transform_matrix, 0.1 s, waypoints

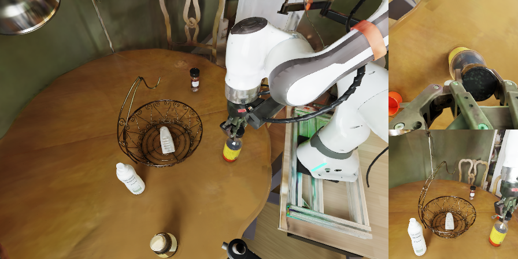R 328 101 188, -14 9 -99, 53 84 0, 39. Camera 363 465 732, 16 -52 -84, -95 -30 0
matrix: -0.833 0.535 -0.141 0.328 0.527 0.845 0.091 0.101 0.168 0.001 -0.986 0.188; gripper: 0.039

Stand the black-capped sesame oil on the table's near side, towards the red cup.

matrix: -0.832 0.535 -0.146 0.327 0.527 0.845 0.092 0.101 0.173 0.000 -0.985 0.187; gripper: 0.000
